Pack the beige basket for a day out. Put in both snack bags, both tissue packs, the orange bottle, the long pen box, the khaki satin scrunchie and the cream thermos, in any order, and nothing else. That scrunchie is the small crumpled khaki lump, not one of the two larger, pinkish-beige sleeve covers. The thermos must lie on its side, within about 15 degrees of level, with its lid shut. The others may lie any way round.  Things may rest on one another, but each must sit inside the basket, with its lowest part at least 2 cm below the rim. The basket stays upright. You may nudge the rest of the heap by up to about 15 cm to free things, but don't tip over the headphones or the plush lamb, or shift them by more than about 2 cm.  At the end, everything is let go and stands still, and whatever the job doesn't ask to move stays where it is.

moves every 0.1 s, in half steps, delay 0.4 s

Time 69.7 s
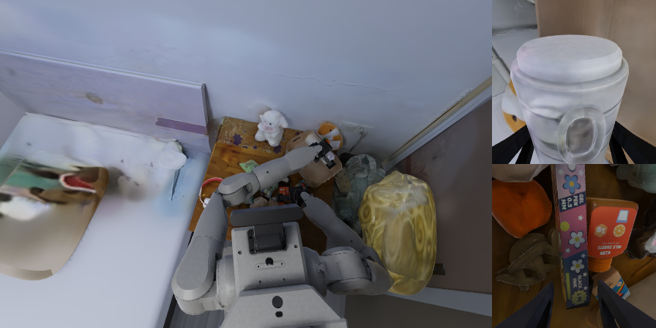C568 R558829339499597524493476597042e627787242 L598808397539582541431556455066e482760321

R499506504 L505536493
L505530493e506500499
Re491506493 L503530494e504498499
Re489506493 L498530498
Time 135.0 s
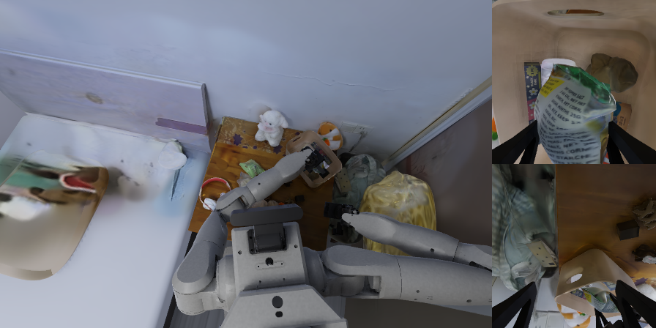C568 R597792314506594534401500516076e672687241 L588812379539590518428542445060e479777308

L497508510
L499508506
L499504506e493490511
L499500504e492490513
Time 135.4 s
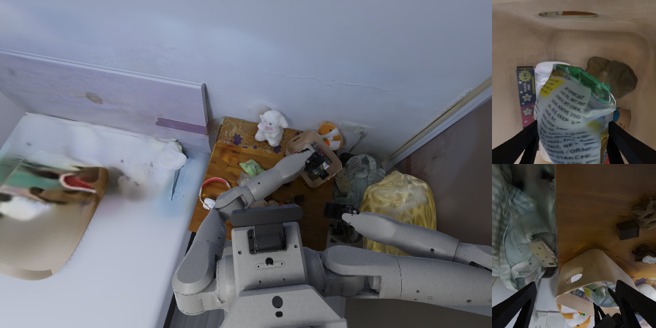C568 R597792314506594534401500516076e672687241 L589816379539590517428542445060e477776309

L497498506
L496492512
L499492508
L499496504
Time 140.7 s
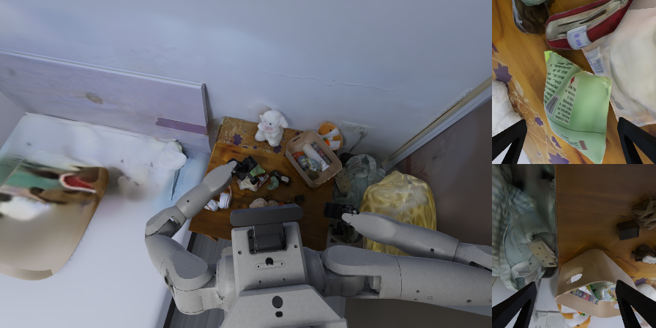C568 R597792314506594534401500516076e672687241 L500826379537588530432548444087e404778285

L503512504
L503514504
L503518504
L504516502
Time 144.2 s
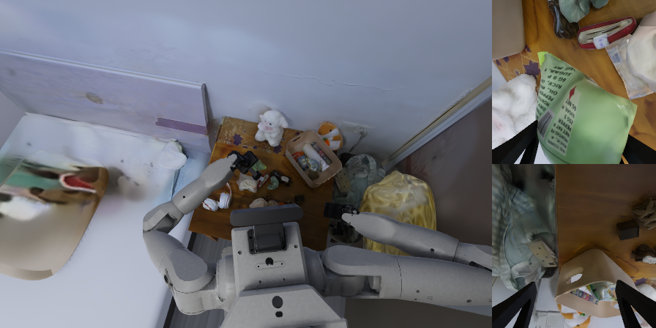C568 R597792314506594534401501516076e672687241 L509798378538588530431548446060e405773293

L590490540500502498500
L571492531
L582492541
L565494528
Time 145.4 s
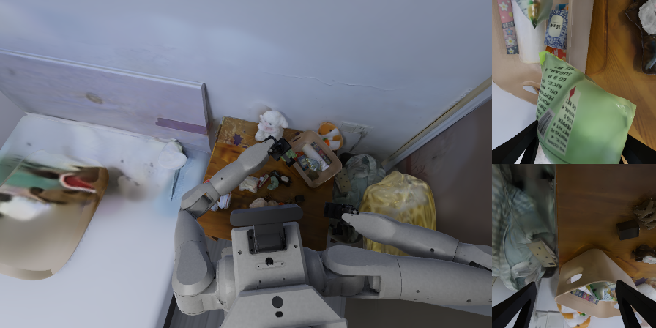C568 R597792314506594534401501516076e672687241 L546800394538589527429546447059e442773313

L607494546
L595486530500504498500e591460526
L553488513
L517490506
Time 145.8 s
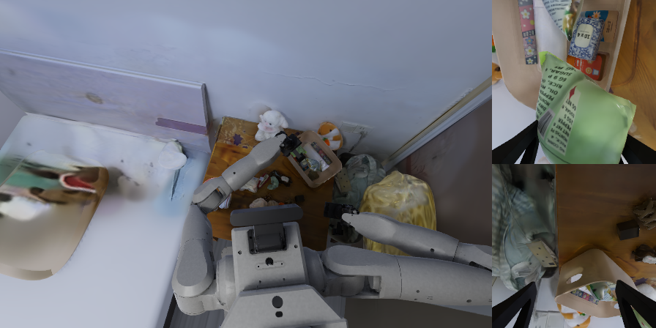C568 R597792314506594534401501516076e672687241 L562801402538589527429546447059e458768318

L495498507
L491502507
L496500503
hold
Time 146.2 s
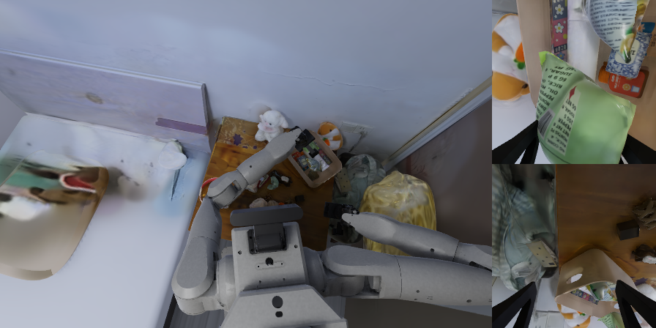C568 R597792314506594534401501516076e672687241 L575799405539588527428547450059e471763321

L504498499
hold
L504522499
L504546499
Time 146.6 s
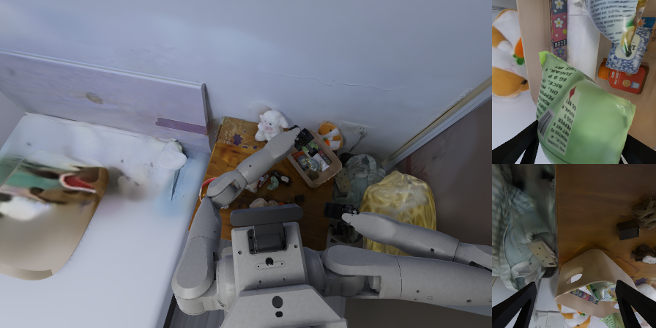C568 R597792314506594534401501516076e672687241 L574799406539588527428547449059e470763322

L502560498
L501560492
L503546494e500502498
L504524497e495494505
L500516500
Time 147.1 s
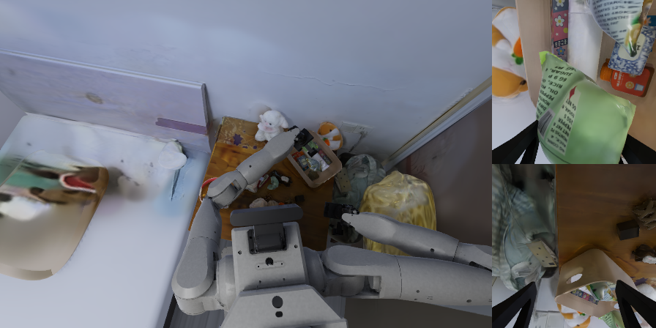C568 R597792314506594534401501516076e672687241 L574803407540588527429548449059e471764321

L497510510
L495514507
L496520501
L500514500
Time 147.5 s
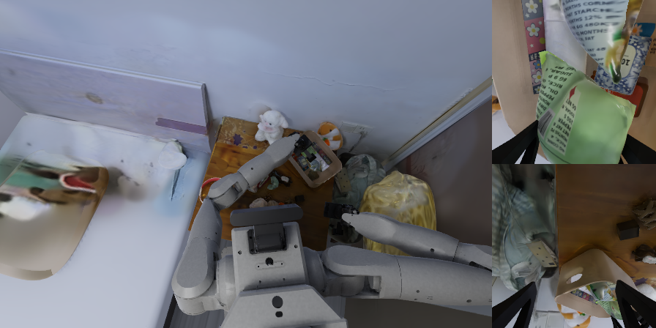C568 R597792314506594534401501516076e672687241 L576812404539588525428547450059e471765320

L500516500
L500520498502502502504e497494506
L502518496e497492506
L500510498
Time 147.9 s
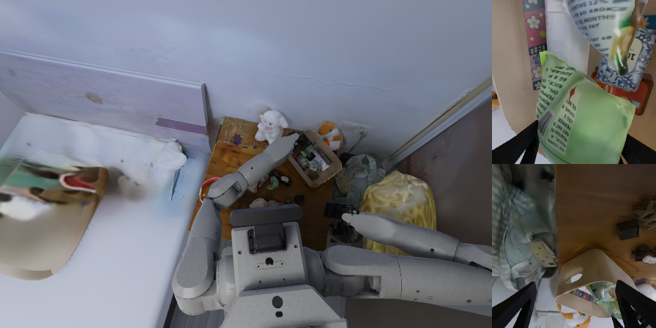C568 R597792314506594534401501516076e672687241 L575813406540588526429548449059e471765320

L498500504
hold
hold
hold
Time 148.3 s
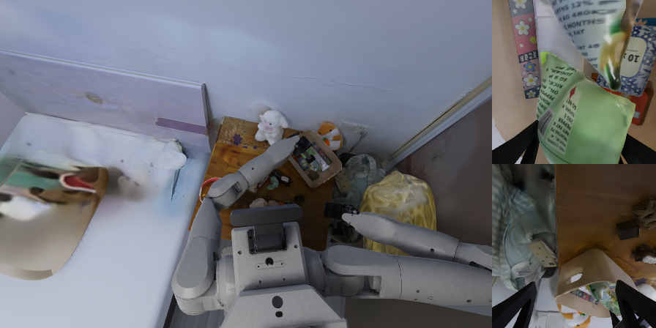C568 R597792314506594534401501516076e672687241 L576817405540588527427548450059e471765320

hold
hold
L498500500500498500517
L500500500500500500517
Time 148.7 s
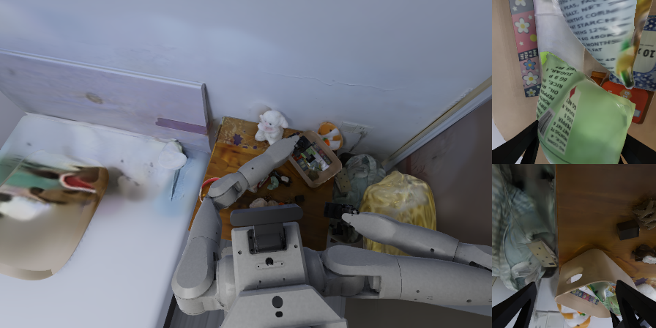C568 R597792314506594534401501516076e672687241 L575817405539588527427548450059e471765320

L500500500500500500512
hold
hold
hold
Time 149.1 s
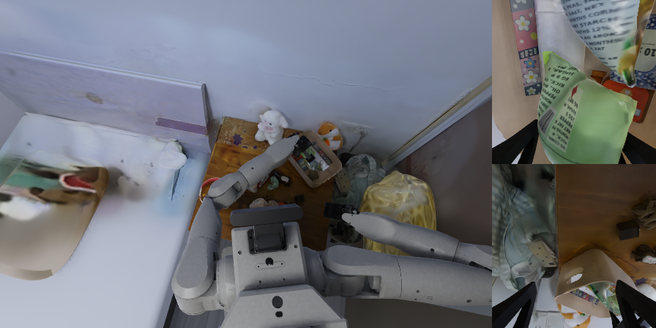C568 R597792314506594534401501516076e672687241 L575817406539588527428548450068e471765320

hold
L489474493
L478448485
L478404481
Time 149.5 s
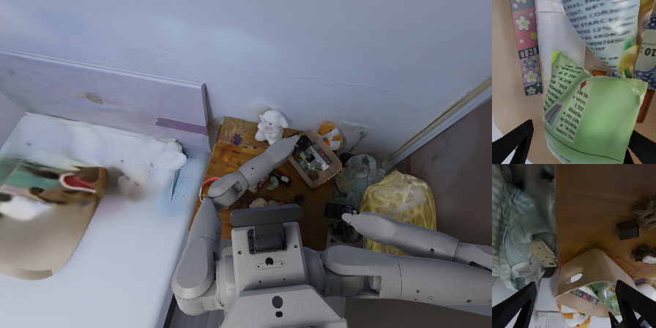C568 R597792314506594534401501516076e672687241 L575817406539588527428548450074e470765320

L484374484
L496376449505500507500
L507394412506500513500
L513436381506502515500
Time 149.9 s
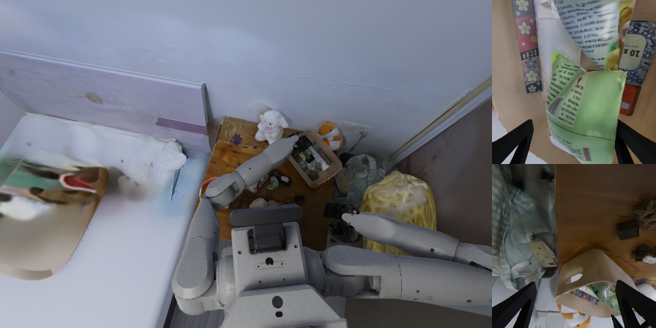C568 R597792314506594534401501516076e672687241 L573812403538589526427546449074e467764321

L512470373506502515500
L503490402504502515500
L498494433503500510500e485488508
L497496473e489486509
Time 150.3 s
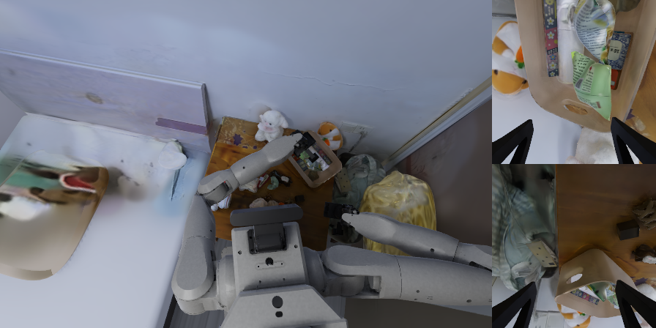C568 R597792314506594534401501516076e672687241 L572787388532590529425543449074e460761324

L495496495
L497494506
hold
hold
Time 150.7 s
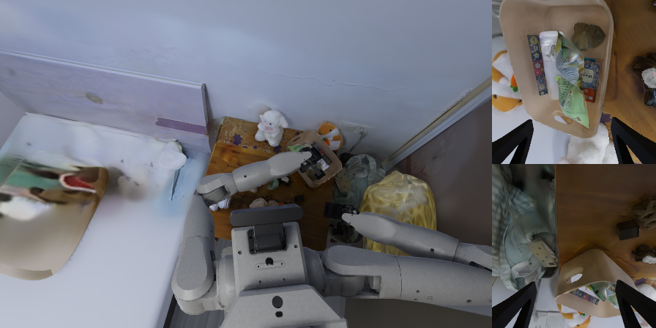C568 R597792314506594534401501516076e672687241 L573788372524592530421537451074e458761324

hold
hold
hold
hold
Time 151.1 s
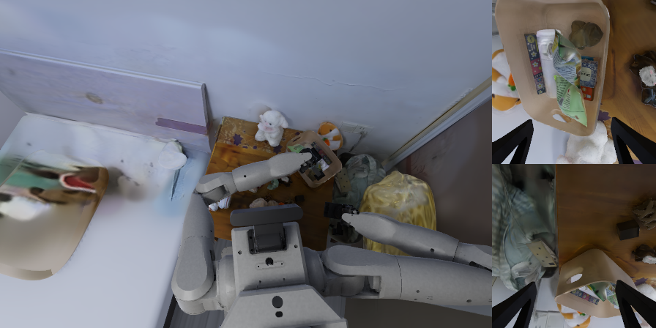C568 R597792314506594534401501516076e672687241 L572787373524592531421537451074e458760325

hold
hold
hold
hold
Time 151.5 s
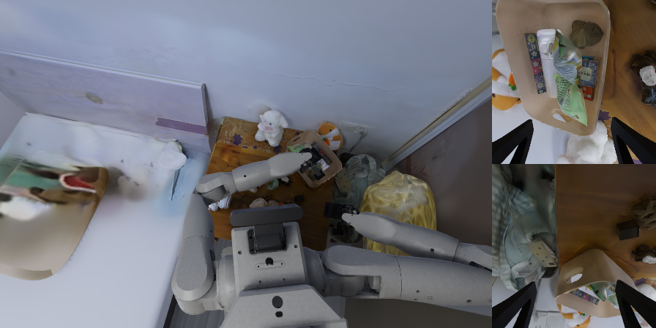C568 R597792314506594534401501516076e672687241 L572787373524592531421537451074e458760325

hold
hold
hold
hold
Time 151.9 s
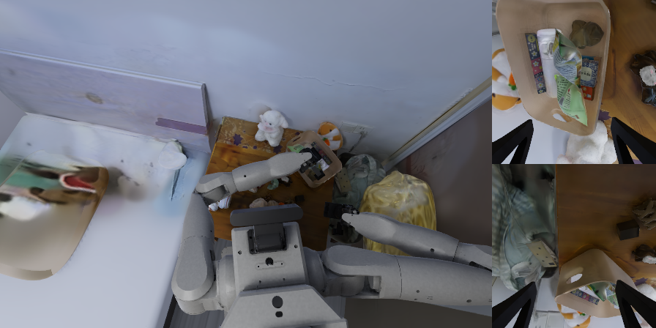C568 R597792314506594534401501516076e672687241 L572787373524592531421537451074e458760325

done
